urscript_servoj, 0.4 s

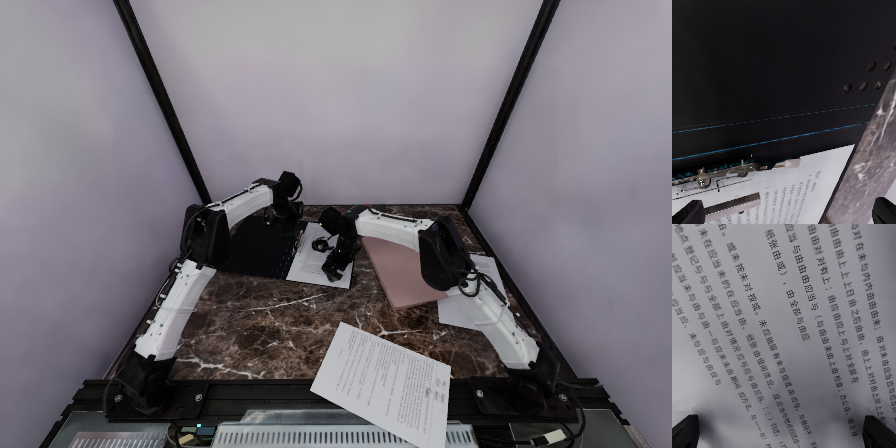R joints 49 148 131 -61 -1 -13, 370 -2 16, 11 16 -98, 86 -51 1, 94. L joints -24 148 139 -55 3 -110, 541 150 54, 34 -21 -92, 94 -4 35, 93. Camera -165 3 675, 76 0 -65, 0 -100 -1
servoj([0.8612, 2.5853, 2.2857, -1.0705, -0.0241, -0.2210]) # right
rq_move(6) # right
servoj([-0.4249, 2.5876, 2.4225, -0.9651, 0.0496, -1.9152]) # left
rq_move(10) # left

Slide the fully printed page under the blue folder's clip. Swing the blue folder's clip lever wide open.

servoj([0.8643, 2.6234, 2.2696, -1.0999, -0.0266, -0.2259]) # right
rq_move(4) # right
servoj([-0.4324, 2.5400, 2.4192, -1.0191, 0.0853, -1.9456]) # left
rq_move(9) # left
